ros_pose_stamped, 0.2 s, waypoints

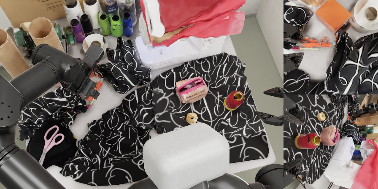R 350 -373 124, 50 73 -47, 82 -57 0, 78. L 481 224 73, 14 -10 -99, -61 -79 0, 20. Camera -12 96 1305, 35 -5 -93, -13 -99 0
right_pose: {position: {x: 0.3503, y: -0.3735, z: 0.1238}, orientation: {x: -0.759, y: -0.398, z: -0.456, w: 0.239}}
right_gripper: {position: 0.0781}
left_pose: {position: {x: 0.4811, y: 0.2240, z: 0.0734}, orientation: {x: 0.943, y: -0.320, z: 0.082, w: 0.025}}
left_gripper: {position: 0.0205}

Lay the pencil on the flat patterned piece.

right_pose: {position: {x: 0.3503, y: -0.3734, z: 0.1237}, orientation: {x: -0.758, y: -0.399, z: -0.458, w: 0.237}}
right_gripper: {position: 0.0783}
left_pose: {position: {x: 0.4881, y: 0.2176, z: 0.0313}, orientation: {x: 0.943, y: -0.320, z: 0.082, w: 0.025}}
left_gripper: {position: 0.0203}
